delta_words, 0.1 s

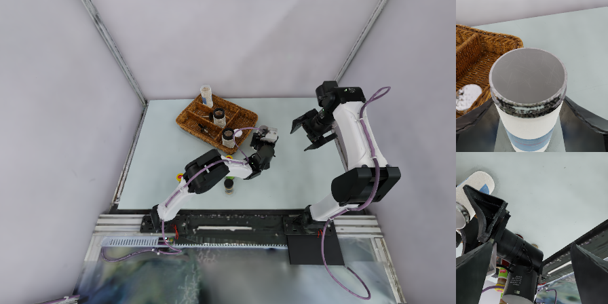R 280 614 409, -3 99 17, 49 16 -85, 83. L 151 739 522, 12 2 99, 99 10 -12, 59. Camera 848, -2 87 50, 100 2 0

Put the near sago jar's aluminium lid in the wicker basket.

R left 9 down 3 near 19 tipnear 4 cw 6 tipleft 1 open 1 L right 28 up 35 near 37 tipaway 2 cw 10 tipright 6 close 41
